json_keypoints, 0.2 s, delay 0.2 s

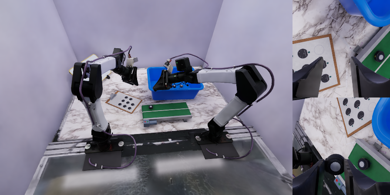R 263 -5 185, 34 85 -41, 43 -53 -73, 29. L 345 127 162, 33 -65 -69, -62 -69 36, 39. Camera -386 112 710, 73 -6 -68, -8 -100 0
{"right": {"points": [222.5, -106.6, 234.9, 252.6, 7.8, 203.3, 273.5, -17.9, 167.7]}, "left": {"points": [306.2, 204.5, 245.0, 326.8, 106.0, 173.1, 363.8, 147.3, 151.7]}}

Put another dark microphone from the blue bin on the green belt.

{"right": {"points": [212.1, -94.3, 227.5, 239.7, 0.6, 157.3, 260.1, -23.1, 141.9]}, "left": {"points": [325.5, 208.9, 237.6, 350.2, 135.3, 141.3, 368.1, 189.2, 123.2]}}
